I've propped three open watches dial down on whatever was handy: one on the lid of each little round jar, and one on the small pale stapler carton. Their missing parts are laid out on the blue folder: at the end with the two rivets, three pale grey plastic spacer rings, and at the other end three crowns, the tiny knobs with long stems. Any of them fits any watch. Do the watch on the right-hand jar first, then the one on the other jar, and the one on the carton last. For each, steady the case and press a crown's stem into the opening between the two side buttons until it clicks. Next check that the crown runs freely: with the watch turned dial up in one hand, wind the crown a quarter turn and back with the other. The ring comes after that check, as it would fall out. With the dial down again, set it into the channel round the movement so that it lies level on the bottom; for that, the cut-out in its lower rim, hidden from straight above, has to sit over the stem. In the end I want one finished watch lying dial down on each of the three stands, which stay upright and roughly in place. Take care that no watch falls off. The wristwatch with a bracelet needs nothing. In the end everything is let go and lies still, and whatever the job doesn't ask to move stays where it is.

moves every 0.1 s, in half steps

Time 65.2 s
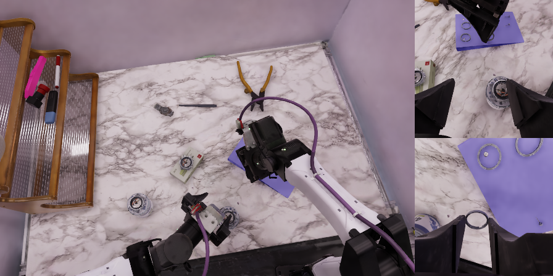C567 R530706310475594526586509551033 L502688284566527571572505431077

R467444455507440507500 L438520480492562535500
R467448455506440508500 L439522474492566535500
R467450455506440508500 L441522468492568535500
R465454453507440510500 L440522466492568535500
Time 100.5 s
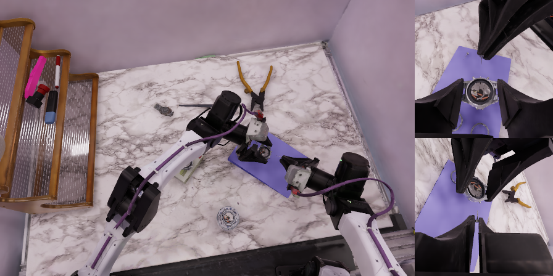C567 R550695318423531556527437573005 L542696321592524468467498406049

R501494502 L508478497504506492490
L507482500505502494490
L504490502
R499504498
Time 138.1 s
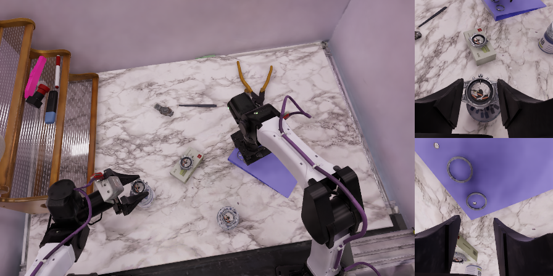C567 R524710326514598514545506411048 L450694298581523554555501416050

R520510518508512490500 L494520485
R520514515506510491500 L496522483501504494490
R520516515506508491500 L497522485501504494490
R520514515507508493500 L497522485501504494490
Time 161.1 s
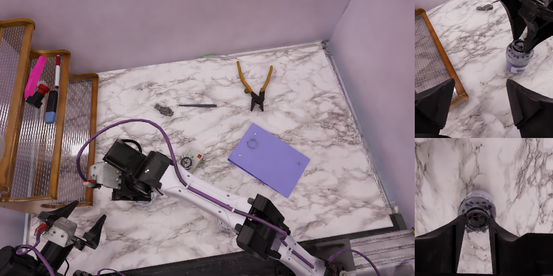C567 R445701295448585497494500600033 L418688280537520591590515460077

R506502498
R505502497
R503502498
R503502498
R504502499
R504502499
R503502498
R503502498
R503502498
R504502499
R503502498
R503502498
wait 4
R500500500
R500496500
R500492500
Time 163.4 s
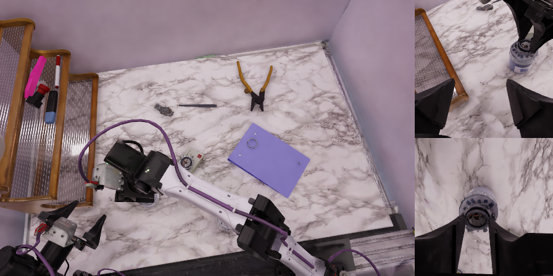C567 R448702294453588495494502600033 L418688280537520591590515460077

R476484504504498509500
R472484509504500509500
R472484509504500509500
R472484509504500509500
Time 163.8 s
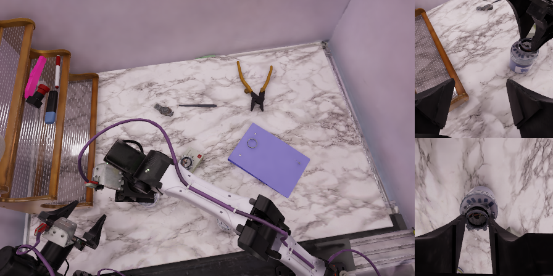C567 R448700294453588495494502600033 L418688280537520591590515460077

R472492509504500509500
R474496508504498509500
R472496509504498509500
R472496509504498509500
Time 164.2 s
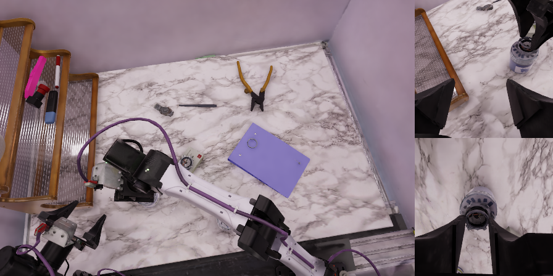C567 R447700294452588496494502600033 L418688280537520591590515460077

R474498508504500509500
R481504504502500506500
R488504501
R493506497
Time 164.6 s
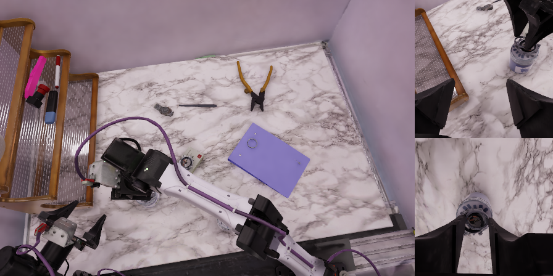C567 R445699295449586497494500600033 L418688280537520591590515460077

R498504497
R499502496
R502502496
R502502496
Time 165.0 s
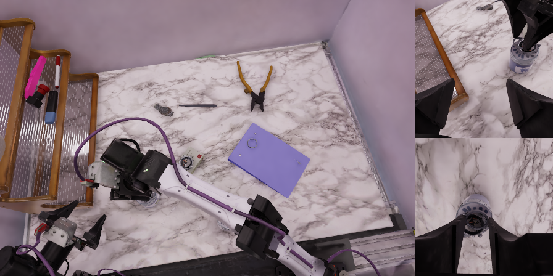C567 R444700295449586497494500600033 L418688280537520591590515460077

R503502498
R503502498
R503502498
R503502498
R503502498
R503502498
R503502498
R503502498
R503502498
R503502498
R503502498
R503502498
R503502498
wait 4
R503500498
R507502495498500497500
R508502494
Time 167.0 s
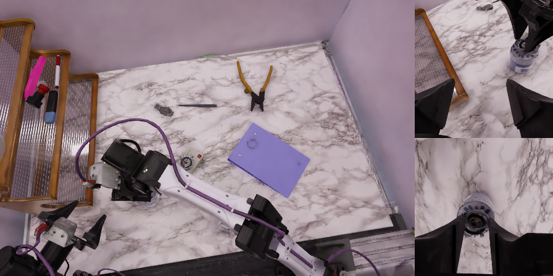C567 R445701295450587496494501600033 L418688280537520591590515460077

R508496497499500496500
R508496497
R508496497499500496500
R509496496
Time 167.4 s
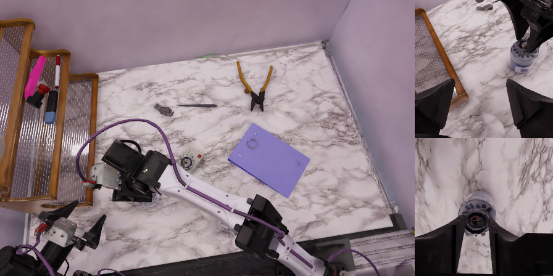C567 R446701294451587496494502600033 L418688280537520591590515460077

R511496495498500494500
R511496495
R511496495
R508496497
R506496498
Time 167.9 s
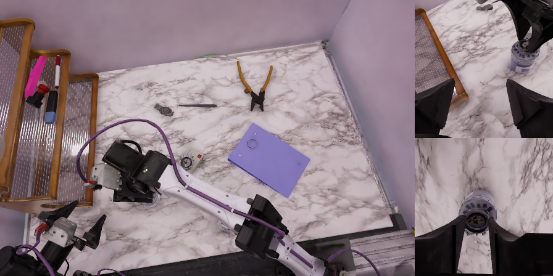C567 R447701294452588495494503600033 L418688280537520591590515460077

R506496498
R506496498
R504496499
R501496502
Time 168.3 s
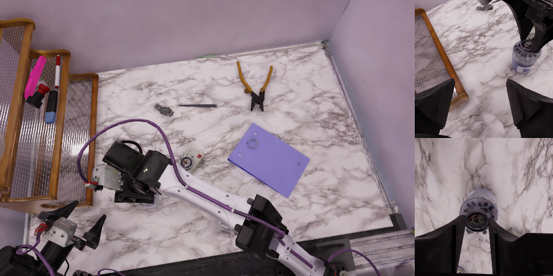C567 R448701293455589494494504600033 L418688280537520591590515460077

R495494503
R490494507503500505500
R490496507503500505500
R492500506
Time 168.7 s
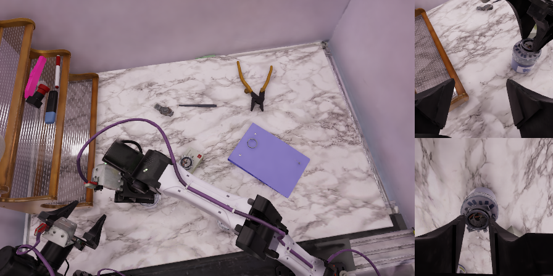C567 R448701293455589494494504600033 L418688280537520591590515460077

R493500505
R493500505
R493502505
R495502503
hold
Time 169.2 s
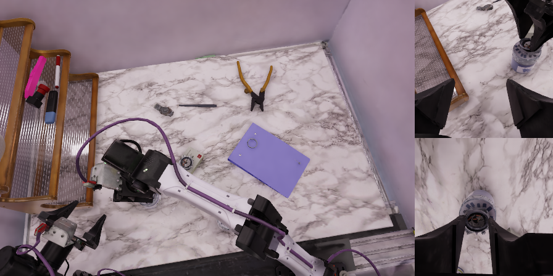C567 R447700294453588495494503600033 L418688280537520591590515460077

R503504501
R504504499
R503506498
R504504499
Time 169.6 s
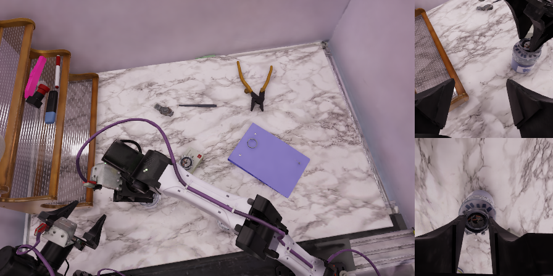C567 R447701294453588495494503600033 L418688280537520591590515460077

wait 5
R502500499
R503502498
R503500498
R503498498
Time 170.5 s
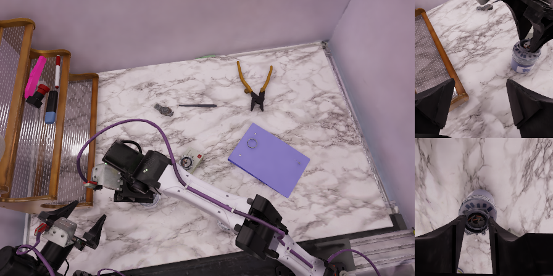C567 R447701294453588495494503600033 L418688280537520591590515460077

R505498497499500498500
R507498495
R507496495
R508498494
R509498496498500497500
R511498495
R511498495
R510498493
R509498496
R510498493
R510498493
R508498494
R509498496
R508498494
R509498496
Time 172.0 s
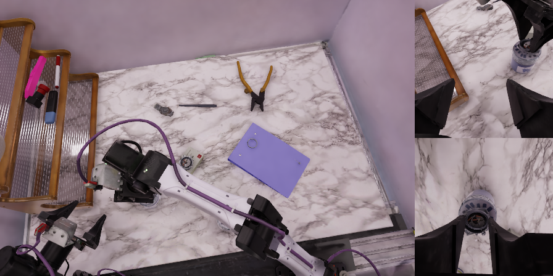C567 R447701294453588495494503600033 L418688280537520591590515460077

R509498496
R507498495
R503498498
hold
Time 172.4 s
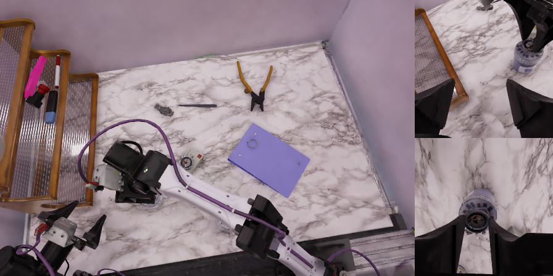C567 R449701293455589494495504600033 L418688280537520591590515460077

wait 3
R498498501
R497498502
R497498502
R497498502
R497498502
R497498502
R497498502
R497498502
R497498502
R496492501
R496486501502500503500
R497480502
R497476502503500505500
R498476501503500505500
R498476501503500505500
R500478500505500507500
R502478499504500509500
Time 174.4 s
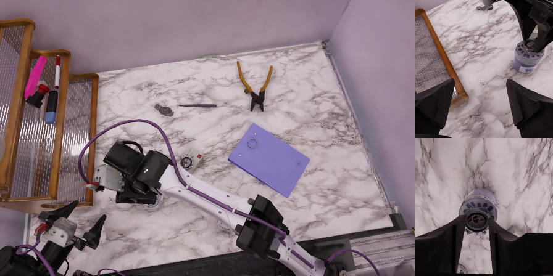C567 R449701293455589494495504600033 L418688280537520591590515460077

R503478501505500511500
R493478505507500514500
R487478509509500516500
R484478511510500518500
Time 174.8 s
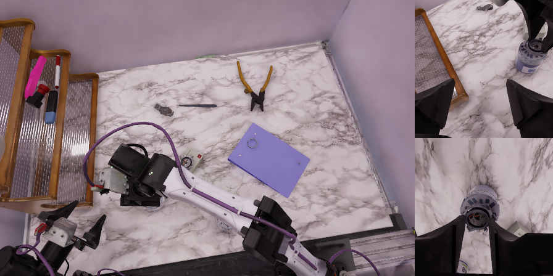C567 R452702291455589494494504600033 L418688280537520591590515460077

R482480513509500516500
R482482513507500514500
R482484513506500513500
R482484513506500513500
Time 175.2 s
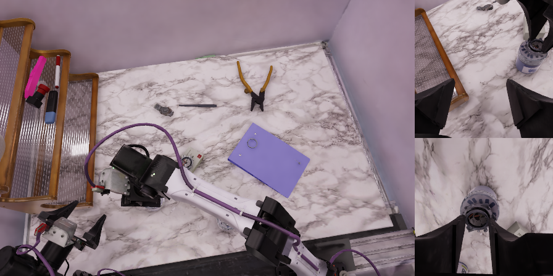C567 R453702291454589494494503600033 L418688280537520591590515460077

R482484513506500513500
R482484513505500511500
R482484513505500511500
R482484513505500511500
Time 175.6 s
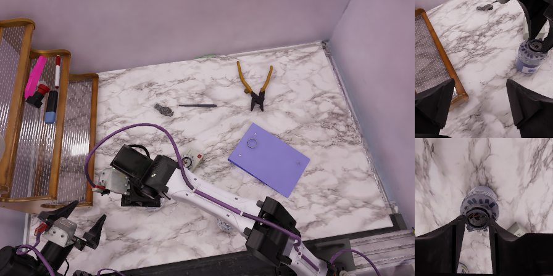C567 R452701291453588495494503600033 L418688280537520591590515460077

R482484510505500511500
R487486506503500508500
R492488503
R497490502
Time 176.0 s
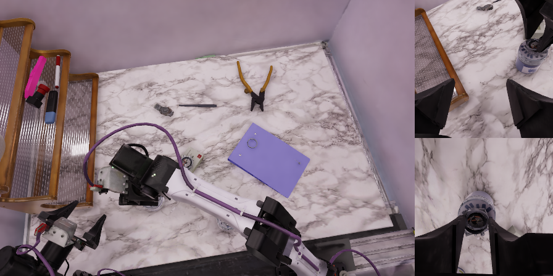C567 R450701292450587496494501600033 L418688280537520591590515460077

R498490501
R498490501
R498492501
R498492501
R498494501
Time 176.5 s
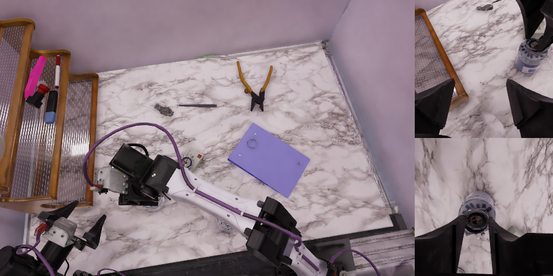C567 R450700292450587496494501600033 L418688280537520591590515460077

R498494501
R498494501
R500496500
hold
R503502498
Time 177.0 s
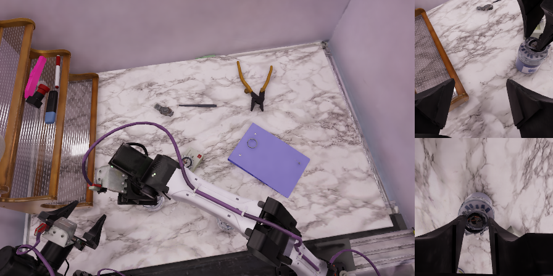C567 R450699292449586496494501600033 L418688280537520591590515460077

R503504498
R503504498
R504504499
R504504499
R504504499
R503504498
R503502498
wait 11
R502504499
R503502498
R505502497
R506500498
